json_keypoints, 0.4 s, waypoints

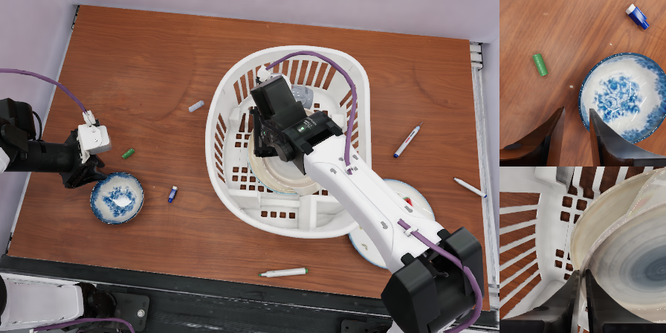R 379 4 102, 38 30 -88, 24 -95 -21, 8. L 291 350 80, 24 -58 -78, -87 -48 9, 27. Camera 144 3 778, 26 3 -96, 11 -99 0
{"right": {"points": [333.3, -31.6, 206.8, 375.2, 17.3, 104.6, 382.1, -9.5, 98.5]}, "left": {"points": [262.7, 419.5, 174.0, 270.5, 338.8, 82.4, 311.6, 361.7, 78.0]}}

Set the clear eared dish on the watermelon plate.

{"right": {"points": [337.7, -79.3, 277.3, 372.3, -4.0, 190.0, 378.1, -20.5, 180.3]}, "left": {"points": [284.8, 401.9, 192.7, 300.1, 321.6, 101.7, 340.1, 347.2, 98.3]}}
